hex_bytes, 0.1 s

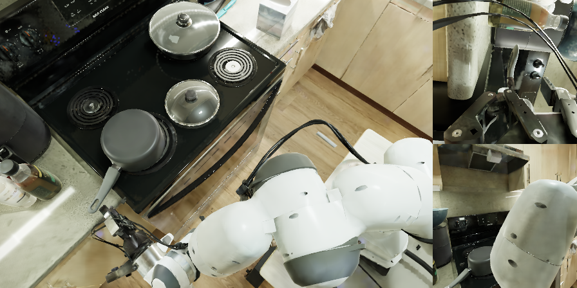R -320 840 160, -71 -4 70, -8 -99 -14, 41. Camera 866, 0 91 41, 100 0 0

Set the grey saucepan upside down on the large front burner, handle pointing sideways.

7FA805803800800800880
